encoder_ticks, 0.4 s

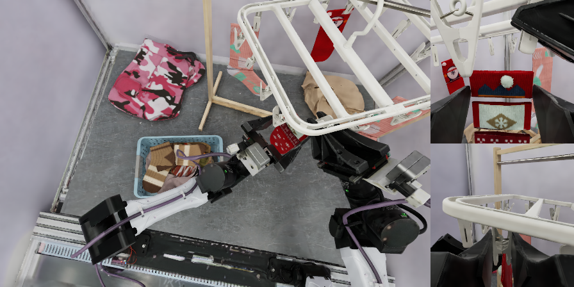R joints 6 66 52 50 -31 22, 336 -163 464, 61 60 52, 70 -71 -1, 19. L joints -54 111 77 69 -6 6, 355 -141 389, 57 -59 57, -71 -70 -1, 70. Camera 149 0 858, 28 5 -96, 17 -99 0
2116,2796,2644,2622,1695,2294,19,1437,3311,2924,2834,1976,2116,70

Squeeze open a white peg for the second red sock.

2116,2796,2644,2622,1695,2294,6,1439,3281,2948,2790,1986,2109,58
